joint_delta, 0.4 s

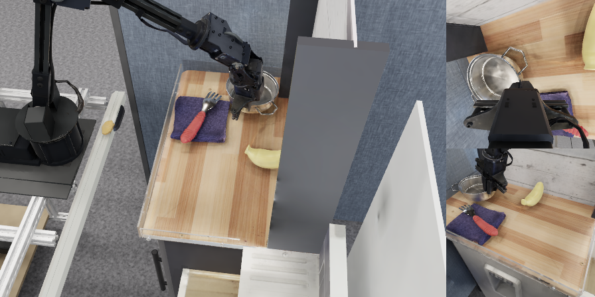R joints 12 17 18 23 49 12, 328 113 51, 6 31 -95, -22 -92 -31, 4. Camera 372 -522 711, -8 62 -78, 99 13 0

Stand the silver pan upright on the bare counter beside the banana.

R500493494496502520496
